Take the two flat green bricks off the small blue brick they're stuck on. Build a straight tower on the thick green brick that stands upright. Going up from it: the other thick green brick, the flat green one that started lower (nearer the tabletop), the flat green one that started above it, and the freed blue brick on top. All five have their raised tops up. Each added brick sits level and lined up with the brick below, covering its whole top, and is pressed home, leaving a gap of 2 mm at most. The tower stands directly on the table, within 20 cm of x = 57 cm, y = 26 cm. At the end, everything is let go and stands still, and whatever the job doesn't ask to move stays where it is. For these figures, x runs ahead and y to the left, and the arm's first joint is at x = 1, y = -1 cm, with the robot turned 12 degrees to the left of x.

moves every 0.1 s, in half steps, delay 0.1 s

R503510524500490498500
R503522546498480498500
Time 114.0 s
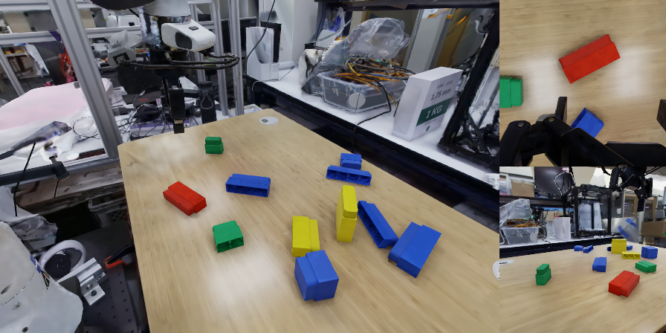C534 R448559381485599509464486592087e379457293

R509542592498462494500
R516558630496448492500
R523570657496438492500
R527576669494434492500
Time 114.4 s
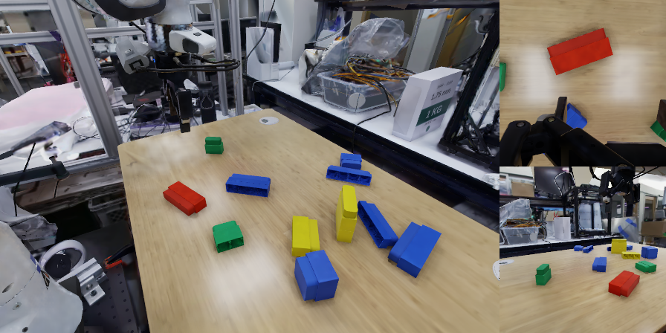C534 R448565394489599506446489583087e388456302

R530580675496432492500
R532580677498432492500
R532578677498432492500
R532578677500432492500
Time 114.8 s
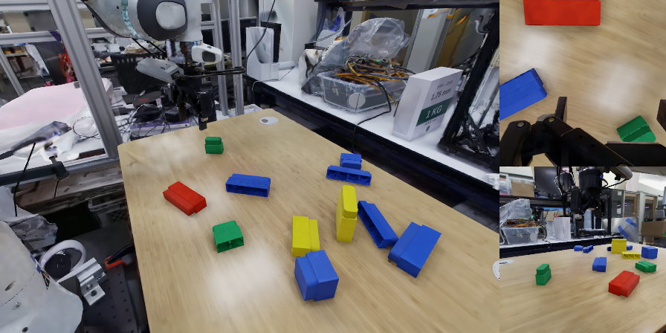C534 R450575414492600501423493564087e403457319

R532578679502432492500
R530580679502432492500
R529578661502438494500
R527576645504446494500
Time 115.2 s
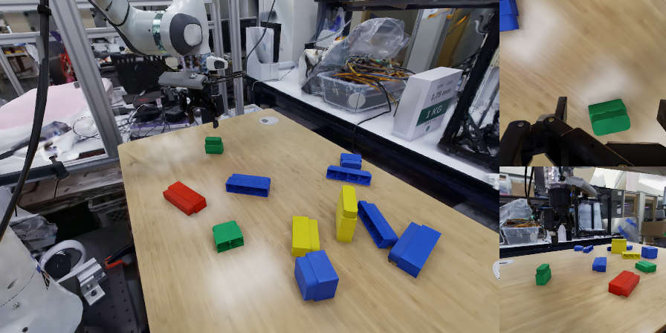C534 R452588440497600499405498532087e417468339

R524568609504462496500
R521560577502476496500
R518536549502486498500
R517516531502490496500
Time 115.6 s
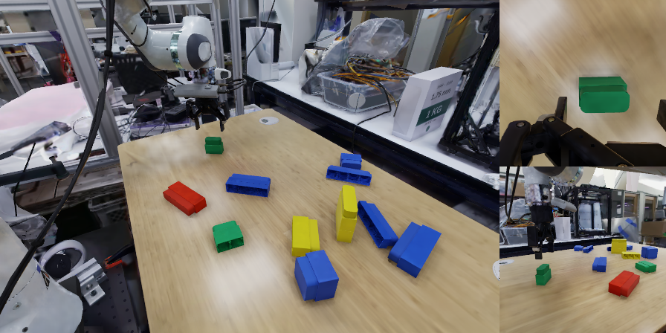C534 R454598451498600499402498518087e424477349

R515500522502492496500
R513494516502494496500
R510492514502494496500
R510494510502496496500
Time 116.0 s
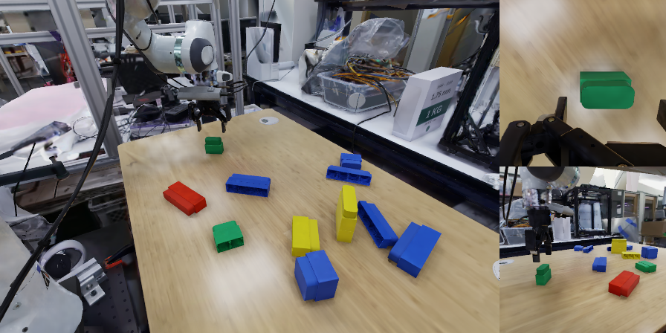C534 R455599453498600499401499516087e425479351

R508498508
R506500504
R504502502
R504502502
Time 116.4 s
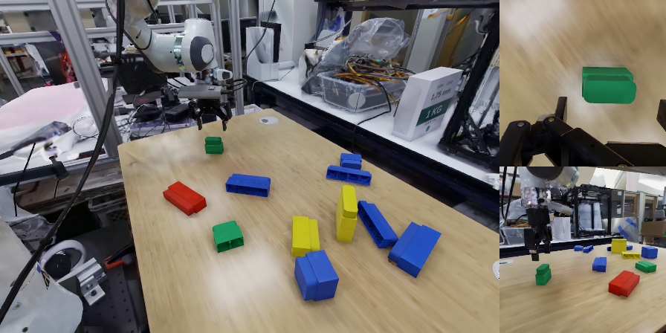C534 R455598454500600500401500515087e425479351

hold
hold
hold
hold
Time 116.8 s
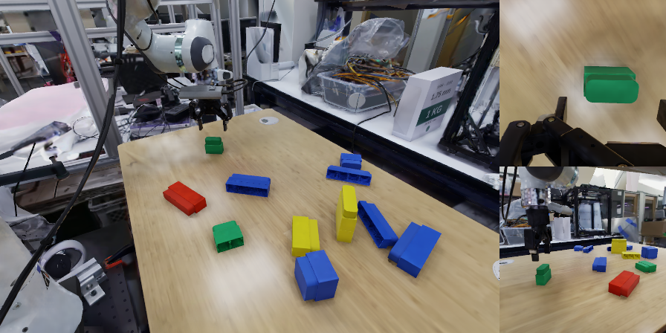C534 R456599454500600500401500515087e425480352

hold
R496510498
R494522498
R492536496
R492548494
R494554492
R494556492500504500500
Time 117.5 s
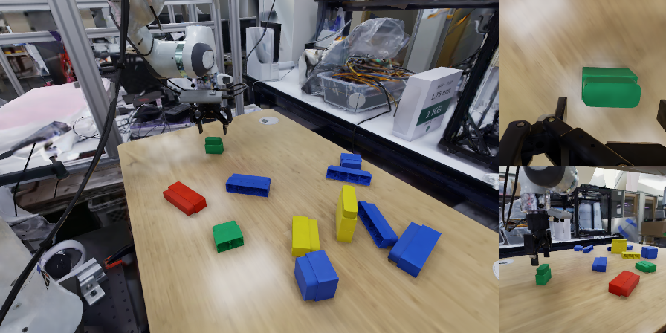C534 R455603455500600500401500514087e425481353

R496552490
R496546490
R496534490
R496526492
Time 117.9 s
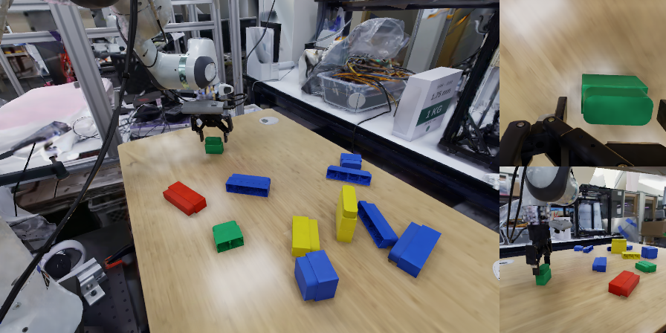C534 R455612455499600500401499514087e427485356

R494516492
R496512492498506500500
R496506492498506500500
R496502494500506500500
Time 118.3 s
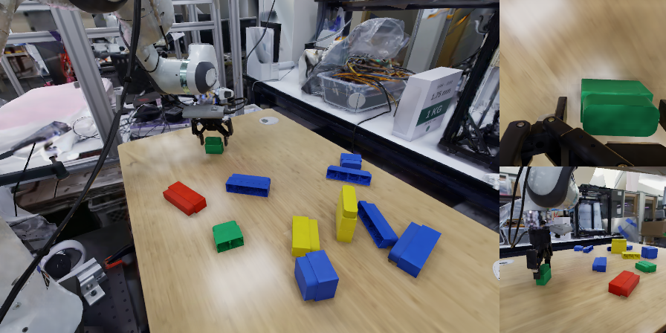C534 R455614454499600500401499513087e427486357

R496500494500506500500
R496500496500506500500
R496500494
R496500494
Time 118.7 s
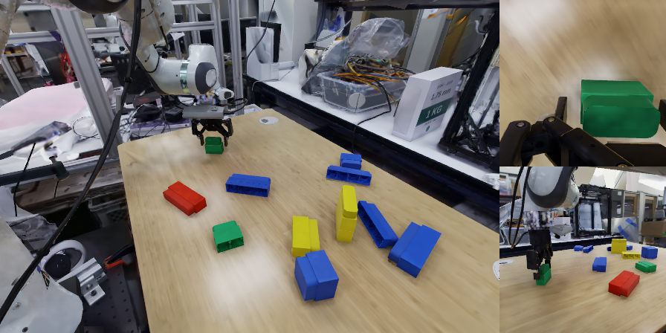C534 R455614454499600500401499515087e427486357

R496500494
R496500494
R498498496
R498496498
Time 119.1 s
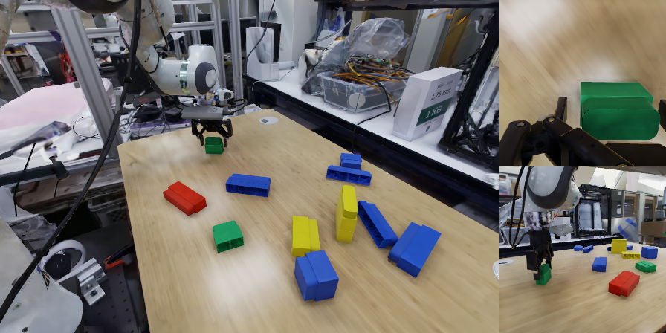C534 R455615454499600500401499516087e427486357

R498496498
R498496498
R498496498
R498496498500500500460
R500496498500500500460
R500496498500500500460
